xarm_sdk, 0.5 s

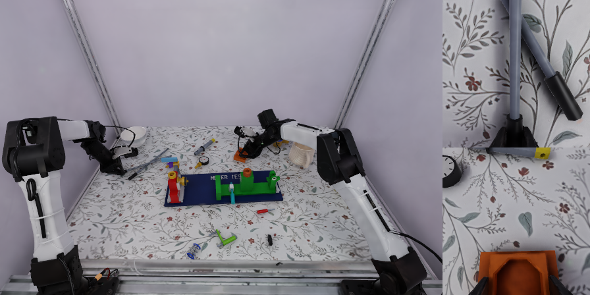R 543 -75 35, 28 62 -73, 91 -42 -2, 50. L 436 447 18, 14 -26 -95, -89 -45 0, 12. Camera -173 6 660, 77 2 -64, 1 -100 -2
right.set_servo_cartesian([543.3, -74.5, 35.5, -178.8, -43.0, 64.3])
right.set_gripper_position(471)
left.set_servo_cartesian([436.2, 447.0, 18.1, -179.7, -17.3, -63.5])
left.set_gripper_position(116)

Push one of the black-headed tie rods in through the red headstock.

right.set_servo_cartesian([487.6, -37.5, 90.8, -180.4, -44.6, 73.6])
right.set_gripper_position(68)
left.set_servo_cartesian([397.8, 453.0, 59.1, -167.3, -18.2, -74.8])
left.set_gripper_position(0)
